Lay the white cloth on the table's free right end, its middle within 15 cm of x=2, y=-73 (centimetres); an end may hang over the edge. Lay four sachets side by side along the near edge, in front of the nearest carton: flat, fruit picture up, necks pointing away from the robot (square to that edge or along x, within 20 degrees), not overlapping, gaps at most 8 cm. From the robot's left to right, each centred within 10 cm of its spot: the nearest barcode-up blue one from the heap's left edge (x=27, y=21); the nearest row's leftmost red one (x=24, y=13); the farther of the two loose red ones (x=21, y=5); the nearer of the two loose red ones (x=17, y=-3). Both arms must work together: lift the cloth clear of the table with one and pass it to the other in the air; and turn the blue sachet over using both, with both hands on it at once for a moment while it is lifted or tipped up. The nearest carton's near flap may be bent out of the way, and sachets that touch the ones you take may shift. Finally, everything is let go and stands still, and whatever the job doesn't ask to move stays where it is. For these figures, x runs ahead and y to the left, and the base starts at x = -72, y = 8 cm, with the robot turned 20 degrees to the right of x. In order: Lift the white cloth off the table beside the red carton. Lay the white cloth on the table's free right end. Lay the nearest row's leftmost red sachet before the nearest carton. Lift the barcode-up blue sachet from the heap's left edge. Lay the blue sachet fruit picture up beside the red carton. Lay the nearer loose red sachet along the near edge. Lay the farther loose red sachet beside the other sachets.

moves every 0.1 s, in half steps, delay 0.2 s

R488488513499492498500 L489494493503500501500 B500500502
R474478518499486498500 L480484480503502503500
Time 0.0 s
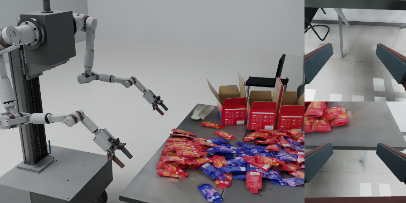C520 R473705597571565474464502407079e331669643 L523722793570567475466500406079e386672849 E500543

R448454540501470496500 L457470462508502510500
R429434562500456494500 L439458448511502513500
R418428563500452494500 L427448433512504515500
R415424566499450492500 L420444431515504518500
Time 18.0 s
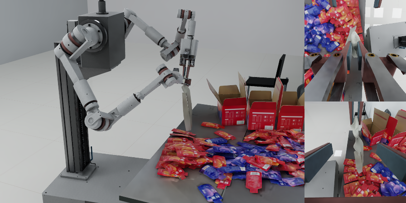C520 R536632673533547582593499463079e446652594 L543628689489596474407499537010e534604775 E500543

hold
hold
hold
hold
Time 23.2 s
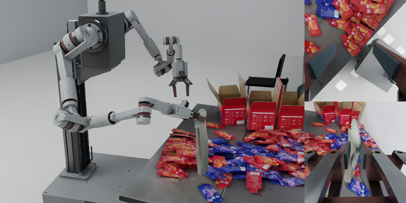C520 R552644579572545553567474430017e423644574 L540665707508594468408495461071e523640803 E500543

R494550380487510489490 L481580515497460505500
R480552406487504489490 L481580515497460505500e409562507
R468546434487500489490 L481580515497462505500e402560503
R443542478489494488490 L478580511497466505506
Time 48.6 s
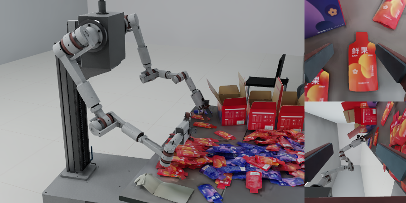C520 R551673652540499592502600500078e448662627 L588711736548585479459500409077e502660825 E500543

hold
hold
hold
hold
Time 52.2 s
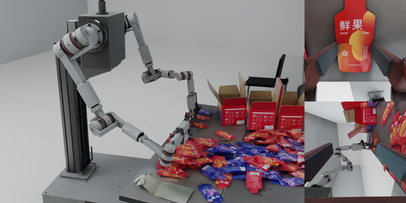C520 R551673652540499592502600500078e448662627 L564717737512599495461500408061e505657810 E500543

L461482456
L460508454500498498490
L470522470
L482530486
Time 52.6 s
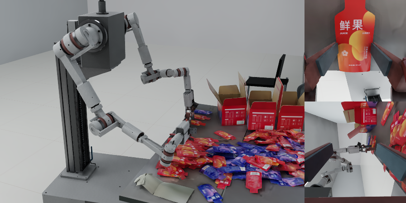C520 R551673652540499592502600500078e448662627 L556713729513599496463501407061e504657806 E500543

L492524494
L498516499
L500508500500500500514
L500502500500500500512
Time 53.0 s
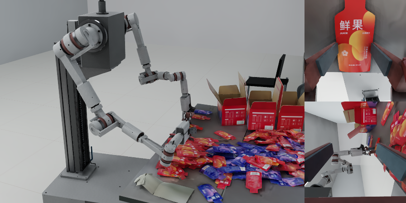C520 R551673652540499592502600500078e448662627 L554718726513599495463500407061e501658804 E500543

L500500500500500500509
hold
hold
hold
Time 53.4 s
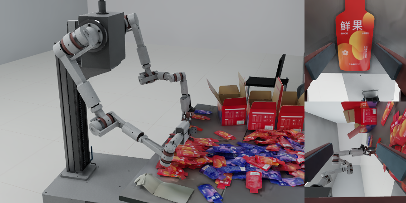C520 R551673652540499592502600500078e448662627 L554718726513599495463500407072e501658804 E500543

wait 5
L504486499
L505470497
L527460485500508498500
L547456474497514497500
L579470461495520495500
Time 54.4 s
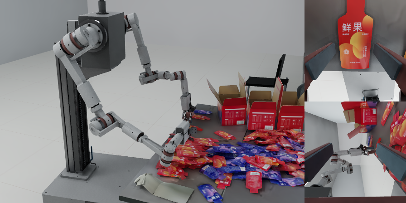C520 R551673652540499592502600500078e448662627 L555714726513599495462501408072e503657803 E500543

L601484449494526493500
L611490447496528493500
L616494444496530493500e574420464
L619494445496528493506e570410457
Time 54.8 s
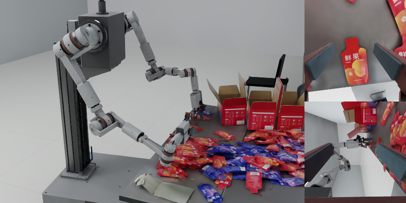C520 R551673652540499592502600500078e448662627 L575710715515598488443499418072e516644796 E500543

L619492447496528491506
L600500454496524493505
L580510463497518495500
L542510480500510498500
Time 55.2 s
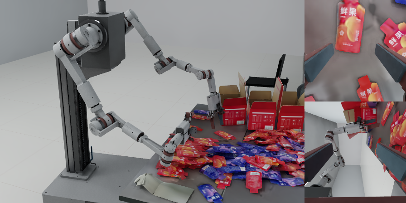C520 R551673652540499592502600500078e448662627 L597710705517597482428500431077e527629787 E500543

L509508496
L500506498e507492503
Le506498509
hold
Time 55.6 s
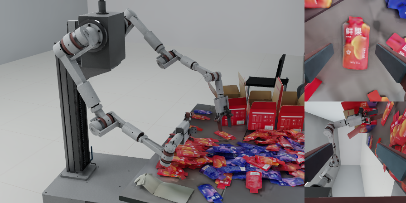C520 R551673652540499592502600500078e448662627 L604712700516597479424499436077e530617778 E500543

hold
hold
L503510497
L507520494500504500500
L507528494500506500500
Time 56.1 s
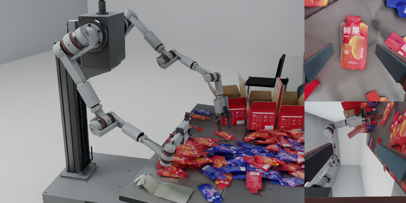C520 R551673652540499592502600500078e448663627 L605713701517596480424500435077e530615776 E500543

L504532493
L499520494e500496482
R500506500 L500516498
L501508504500502500466
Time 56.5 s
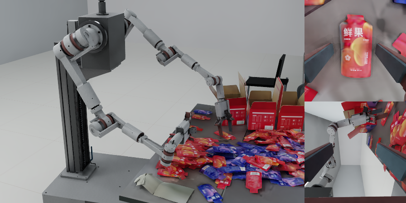C520 R551673651540499592502600500078e448664627 L606718699516596479422500437077e529609769 E500543

R500496500 L502502500500502500466
R500496500 L500500500
L500500500500500500508
L502500500500500500508
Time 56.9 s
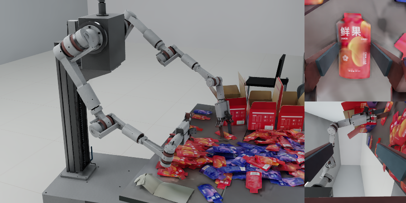C520 R551674651540499592502600500078e448665627 L606719699517596479422500438062e529608768 E500543

L500502500500500500506
hold
hold
hold
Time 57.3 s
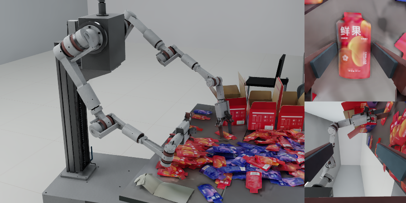C520 R551673651540499592502600500078e448665627 L606719700517596479422500438068e529608768 E500543

hold
L500504500
L500504500500500500476
L500502500500500500476
L500502500500500500482
L500502500500500500483
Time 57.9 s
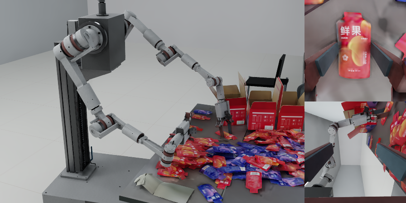C520 R551673651540499592502600500078e448664627 L607719700517596479422500438062e529608768 E500543

L500502500500500500483
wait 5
L496488501
L493472504500498500490
R500494500 L470458513500488500490
L448454523500478498490e512632653
R500506500e499510502 L420462535496468493490e498714708
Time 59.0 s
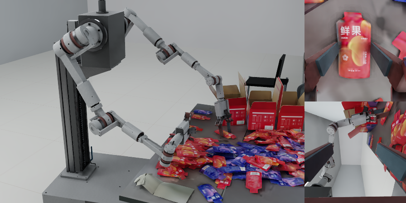C520 R551673652540498592502600501078e448661627 L605716701516597480423499436062e529608770 E500543

R500520500 L374478567496456493490e465718699
R500514500 L351480590499450494490e436684662
R500508500 L354488595497450497490e420648618
L394502589498464500490e428604583
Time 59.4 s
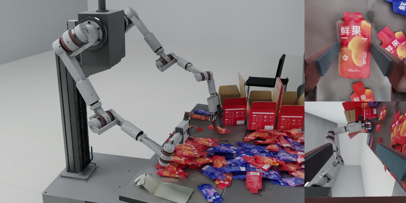C520 R550673652540498592502600501078e448659627 L587709707523596485443501418062e525630792 E500543

L426510586499476502490
L455510593498486500490
L470512604500492500490
L483522593e456540566
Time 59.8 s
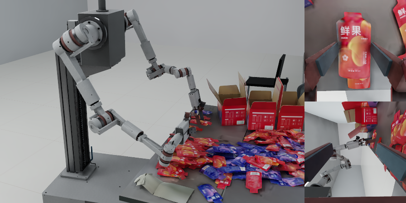C520 R550673652540498592502600501078e448659627 L570709727525596489461500408062e512649812 E500543

L494530578e457534553
L494536553
L496536534
L497526515
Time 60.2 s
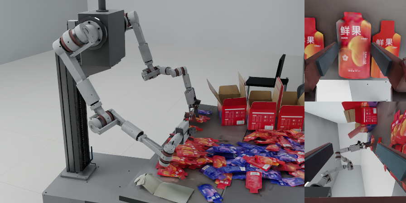C520 R551673652540498592502600501078e448659627 L568714744526596490464500407062e505655825 E500543

L499520504
L500510500500500500514
L500502500500500500512
L500502500500500500509
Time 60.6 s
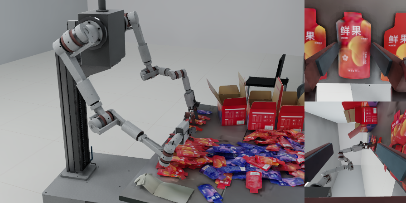C520 R551673652540498592502600501078e448659627 L567717746526596490463500407063e503656828 E500543

hold
hold
hold
hold
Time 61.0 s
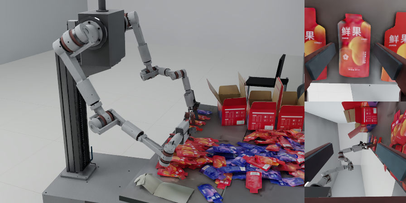C520 R551673652540498592502600501078e448659627 L567717746526596490463500407072e503656828 E500543

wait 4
L499480502
L495460503
L478436518
L463416534
L453422542500500500506
L446432548500500500506
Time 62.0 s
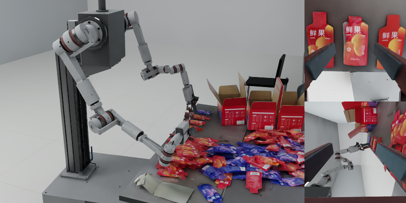C520 R550673652540498592502600501078e448659627 L563704750526596490463500407072e503656830 E500543

L459454535500500500505e478512518
L476476520e481510507
L488492509
hold
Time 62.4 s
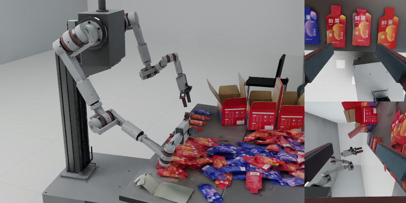C520 R551673652540498592502600501078e448659627 L555694757526596491463501407077e501656834 E500543

hold
hold
hold
hold
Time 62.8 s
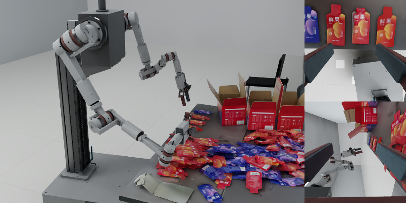C520 R551673652540498592502600501078e448659627 L554693757525596490463500407077e500657834 E500543

hold
hold
hold
hold
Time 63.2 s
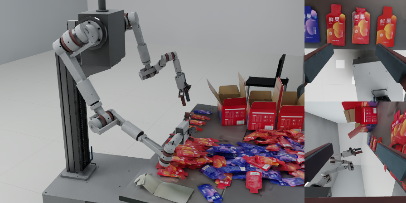C520 R551673652540498592502600501078e448659627 L554693758525596490463500407077e500657834 E500543

hold
hold
hold
hold
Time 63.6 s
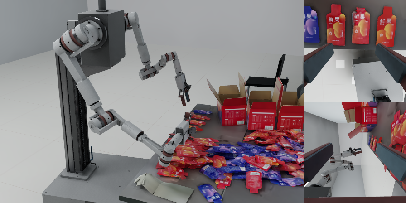C520 R551673652540498592502600501078e448659627 L554693758525596490463500407077e500657834 E500543

done
